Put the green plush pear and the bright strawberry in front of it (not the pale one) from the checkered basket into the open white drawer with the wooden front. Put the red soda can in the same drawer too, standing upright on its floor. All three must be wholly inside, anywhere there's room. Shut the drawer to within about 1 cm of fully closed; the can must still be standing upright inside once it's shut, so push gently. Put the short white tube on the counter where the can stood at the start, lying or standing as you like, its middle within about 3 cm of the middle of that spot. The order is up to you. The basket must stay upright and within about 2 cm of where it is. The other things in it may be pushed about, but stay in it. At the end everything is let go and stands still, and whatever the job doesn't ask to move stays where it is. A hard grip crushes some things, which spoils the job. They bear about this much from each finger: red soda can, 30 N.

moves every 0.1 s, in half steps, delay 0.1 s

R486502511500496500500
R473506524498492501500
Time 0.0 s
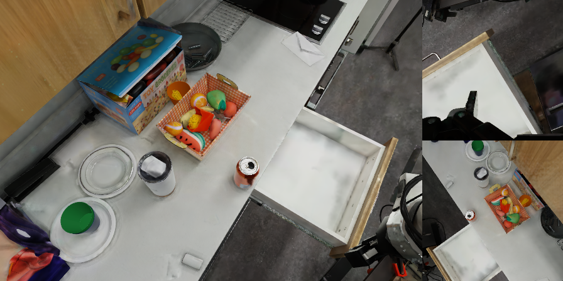C564 R583652263512599502411512456088e661562183

R447510549500486503500
R425512569498480504500
R398518596495474504500
R380522616495470504500
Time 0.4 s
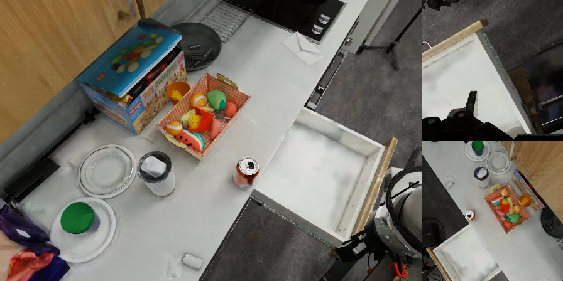C564 R579654266510599503413510452088e659561186

R364526637495466504500
R354530647494462502500
R348532652494460502500
R345532655495460504500
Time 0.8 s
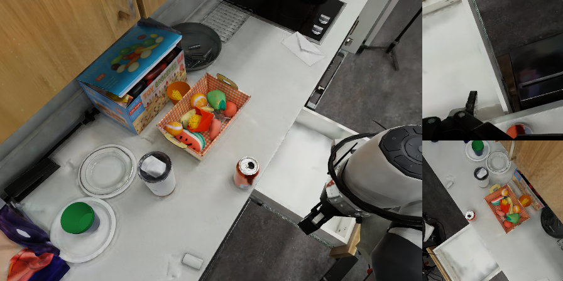C564 R560658284505600502423505436088e643558207

R351528647497462505500
R362524638498466504500
R383518619500470503500
R401512604500474503500
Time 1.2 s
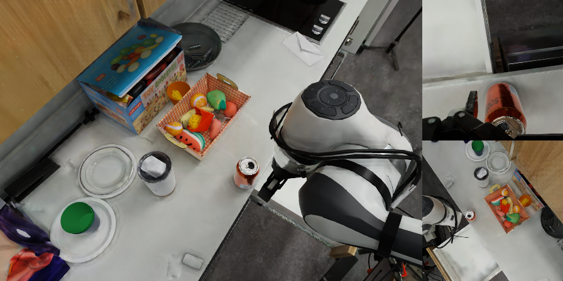C564 R539663302501600500436501424088e627564228

R427504578500480500500
R446498560500484497500
R466492538500490497500
R479490522502492496500
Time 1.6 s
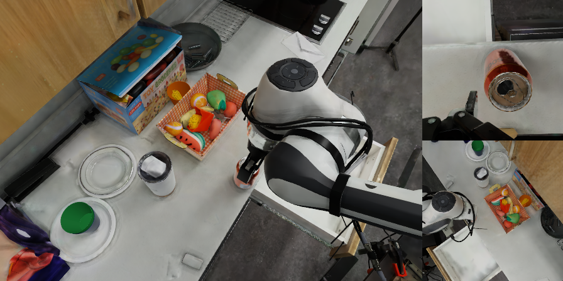C564 R529666313499600499443498418088e618571239

R489488512503494497500
R494488508503496497500
R497490505502496496500
R497490505502496496500
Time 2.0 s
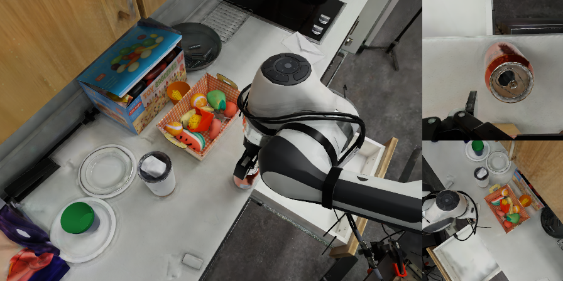C564 R527666315499600498444498417088e617572241

R497492505
R495496504
R497502503
R498504501
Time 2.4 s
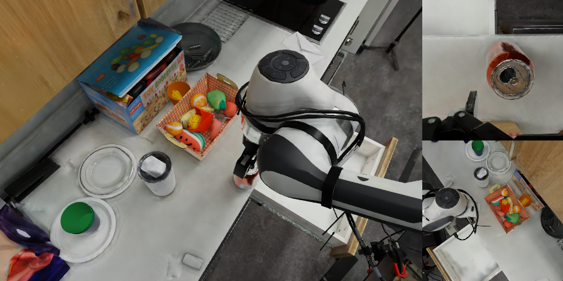C564 R527664315500600499445500417088e617572241

hold
hold
hold
hold
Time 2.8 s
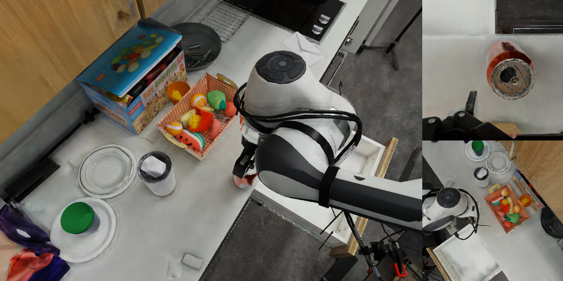C564 R527665316501600499445500416088e616573241

hold
R503510500
R504524502
R504546502
R505566503
R504578505
R504582505
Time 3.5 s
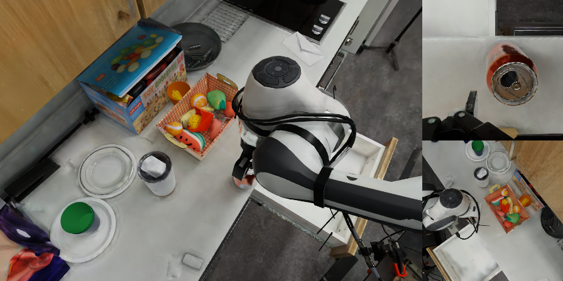C564 R527670316502600498445499416088e615574243

R505568503
R506554501
R506530501
R506516501
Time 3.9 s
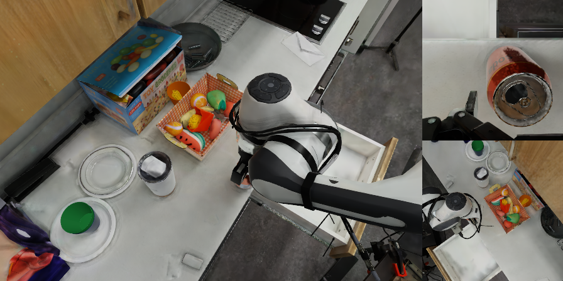C564 R526680316502600498446499416088e613577245

R506506501
R506504501
R506504501
R506504501
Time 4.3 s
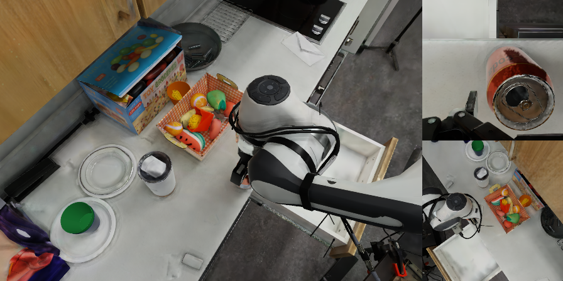C564 R526680316502600498446499416088e613577245

R507504499
R509500498
R507496496
R506492495
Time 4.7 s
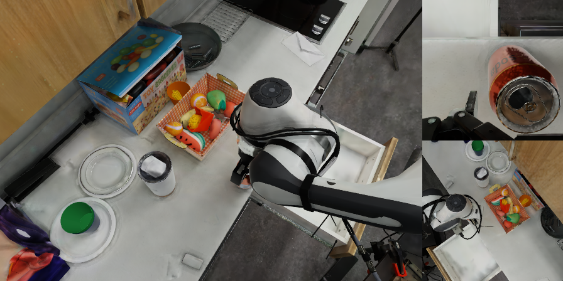C564 R527682317501600499446499416088e613577245

R505492496
R502494496
hold
hold
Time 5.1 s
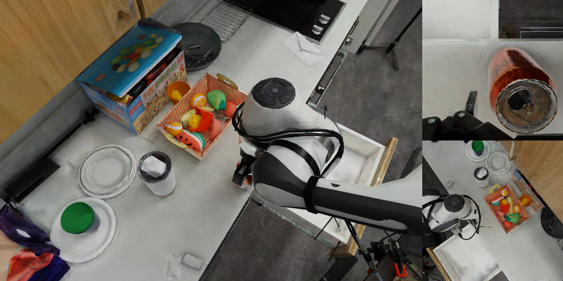C564 R527681316501600499445500416088e614576244

hold
R498504501
hold
hold
hold
R497502503
R496502501
R496502501
R496502501
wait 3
R497502503500500500477
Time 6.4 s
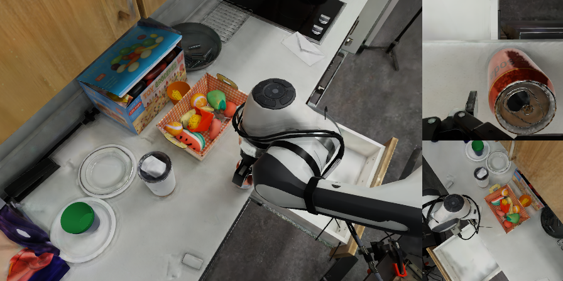C564 R527681316501600499445500416088e614576244

R498502501500500500477
R498500501500500500477
R498500501500500500492
hold
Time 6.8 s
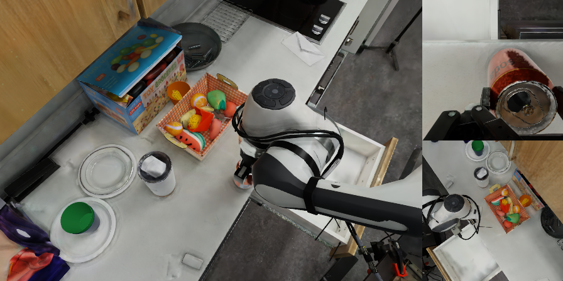C564 R527681316501600499445500416065e614576244

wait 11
R506484501
R510470500
R532450498
R553434493
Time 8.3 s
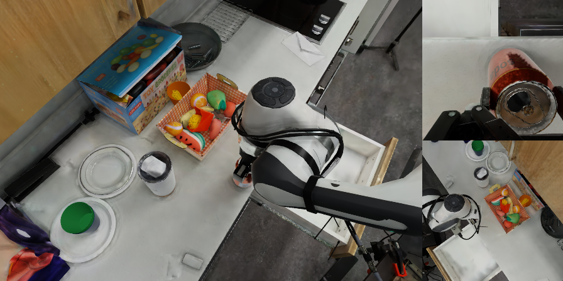C564 R527680317500600500445500417065e614575244

R598442484
R633456477
R676482465
R699498456
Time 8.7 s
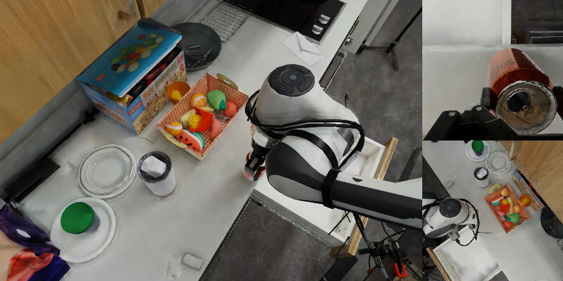C564 R537673319502600501444502417065e619571240

R710510450497498505500
R712518446498498507500
R690538445498498507500
R669558445498500507500
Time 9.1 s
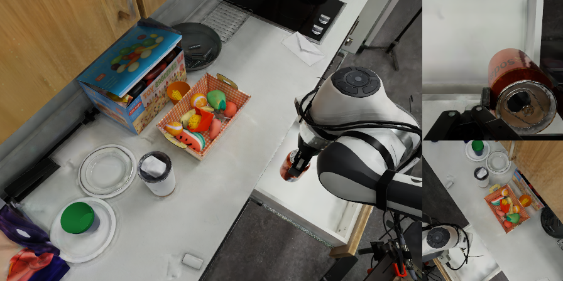C564 R561675318504600501445503417065e630564232

R626586449498500507500
R594608454498498507500
R556624462496498508500
R533632468497498505500
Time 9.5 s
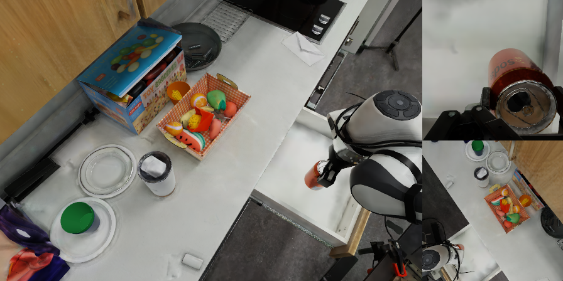C564 R584688315503600501445503417065e636562228

R518638478497498505500
R510640484
R510626490
R511610491
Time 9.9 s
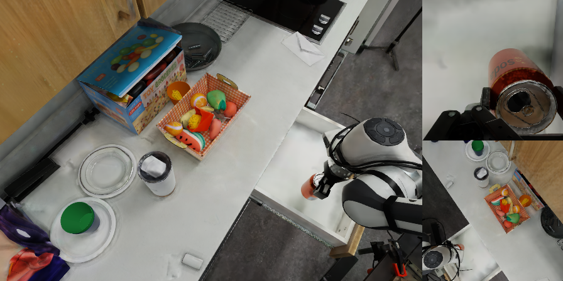C564 R585707312501600500445501417065e632565236

R512580493
R512554496
R510526497
R510508500
